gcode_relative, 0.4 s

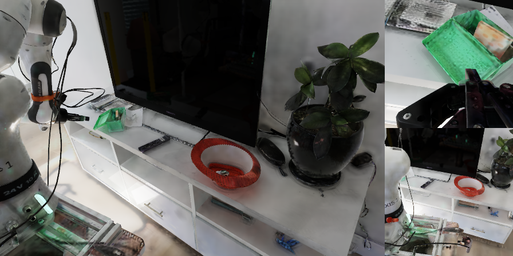R 492 380 95, 83 -15 -54, -8 -99 15, 0. Camera -173 -640 685, 72 44 -54, 48 -88 -8

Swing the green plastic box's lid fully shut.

G91 G1 X-18.4 Y-1.7 Z-38.9 A0.8 B-9.6 C-5.3 S0.0
